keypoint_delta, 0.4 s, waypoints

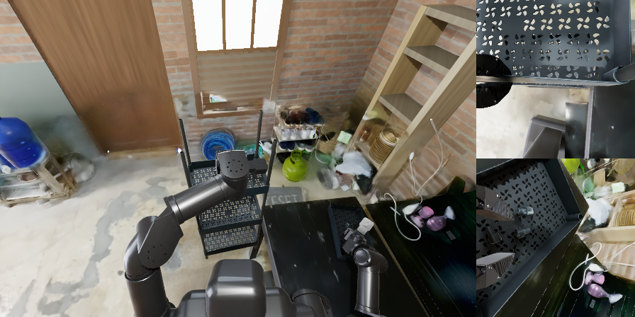R 658 1140 526, 50 70 51, 72 0 -70, 47. L -13 742 500, -1 100 7, 20 7 -98, 4. Camera 1943, 2 73 69, 100 -2 0

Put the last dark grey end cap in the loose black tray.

R500480500491500510511500489 L500500500499500504501500496
